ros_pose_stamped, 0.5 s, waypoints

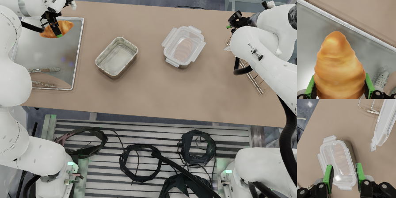R 512 -302 230, 48 24 -84, -61 -60 -52, 34. L 557 434 122, -1 -1 -100, -89 -45 1, 64. Camera -149 10 1114, 37 1 -93, 5 -100 1
right_pose: {position: {x: 0.5120, y: -0.3024, z: 0.2304}, orientation: {x: -0.878, y: 0.388, z: -0.176, w: 0.217}}
right_gripper: {position: 0.0337}
left_pose: {position: {x: 0.5571, y: 0.4338, z: 0.1220}, orientation: {x: 0.850, y: -0.526, z: -0.002, w: 0.006}}
left_gripper: {position: 0.0645}

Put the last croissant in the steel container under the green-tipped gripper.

right_pose: {position: {x: 0.5275, y: -0.4034, z: 0.2448}, orientation: {x: -0.866, y: 0.459, z: -0.117, w: 0.158}}
right_gripper: {position: 0.0336}
left_pose: {position: {x: 0.5107, y: 0.2786, z: 0.1212}, orientation: {x: 0.903, y: -0.430, z: -0.002, w: 0.001}}
left_gripper: {position: 0.0249}
